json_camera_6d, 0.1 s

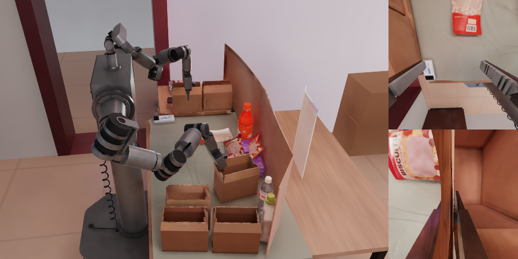R 143 205 1833, 32 71 63, 36 53 -77, 4. L -43 -214 2199, 1 83 55, 13 54 -83, 78. Camera 1347, 0 -83 -56
{"right": {"position": [0.143, 0.205, 1.833], "rotation": [0.877, -0.472, 0.085, 0.359, 0.528, -0.770], "gripper": 0.004}, "left": {"position": [-0.043, -0.214, 2.199], "rotation": [0.992, -0.081, 0.101, 0.129, 0.545, -0.829], "gripper": 0.078}}

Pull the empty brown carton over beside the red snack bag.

{"right": {"position": [0.143, 0.205, 1.833], "rotation": [0.877, -0.472, 0.085, 0.359, 0.528, -0.769], "gripper": 0.000}, "left": {"position": [-0.043, -0.214, 2.199], "rotation": [0.992, -0.080, 0.101, 0.128, 0.545, -0.828], "gripper": 0.078}}
